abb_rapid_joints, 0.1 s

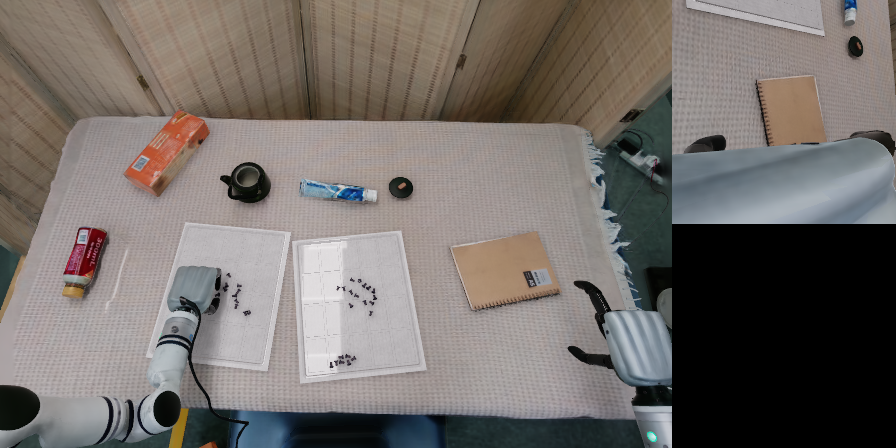R joints 2 -67 5 -88 -88 86 -5, 332 -424 196, 49 42 -77, 85 -5 52, 103, tips -17 69 145, -20 159 147, -29 79 93, -42 84 75, -56 85 63. L joints -48 -93 1 -84 28 66 38, 438 257 14, 7 -30 -95, 100 1 7, 17, tips 6 98 114, 25 117 142, 24 81 82, 39 86 72, 57 83 68. Camera 208 -20 875, 42 1 -91, -2 -100 -2
T_ROB_R: MoveAbsJ [2.1,-67.3,4.7,-88.4,-88.2,85.8,-5.1], vmax, fine, tool0;
T_ROB_R: g_MoveTo 103.0;
T_ROB_R: Set_thumb [-17.5,68.8,144.5];
T_ROB_R: Set_index [-19.6,159.3,146.6];
T_ROB_R: Set_middle [-29.0,79.2,93.1];
T_ROB_R: Set_ring [-41.9,84.1,75.3];
T_ROB_R: Set_little [-56.4,85.3,63.2];
T_ROB_L: MoveAbsJ [-48.2,-92.8,1.0,-83.8,28.4,65.6,37.7], vmax, fine, tool0;
T_ROB_L: g_MoveTo 16.8;
T_ROB_L: Set_thumb [5.7,98.3,114.0];
T_ROB_L: Set_index [24.9,117.4,142.2];
T_ROB_L: Set_middle [23.5,80.6,82.1];
T_ROB_L: Set_ring [39.1,85.9,72.4];
T_ROB_L: Set_little [57.3,83.0,67.8];

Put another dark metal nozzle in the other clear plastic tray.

T_ROB_R: Set_thumb [-17.4,68.8,144.5];
T_ROB_R: Set_middle [-28.9,79.2,93.0];
T_ROB_L: MoveAbsJ [-47.9,-93.7,1.1,-82.2,28.8,65.0,37.2], vmax, fine, tool0;
T_ROB_L: g_MoveTo 24.1;
T_ROB_L: Set_thumb [5.5,98.5,113.5];
T_ROB_L: Set_index [24.9,116.8,142.0];
T_ROB_L: Set_ring [39.1,85.9,72.3];
T_ROB_L: Set_little [57.2,83.0,67.8];
